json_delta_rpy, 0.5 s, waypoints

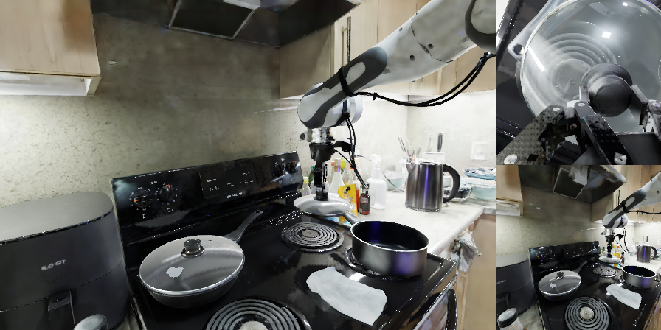R 647 -191 171, 2 0 -100, -50 87 -1, 42. Camera 146 448 409, 81 -56 -17, -58 -81 -6

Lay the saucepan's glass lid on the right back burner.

{"arm": {"position": {"x": 72.2, "y": 19.7, "z": -8.7}, "rotation": {"roll": 0.4, "pitch": 1.0, "yaw": -3.0}, "grip": 0.02}}
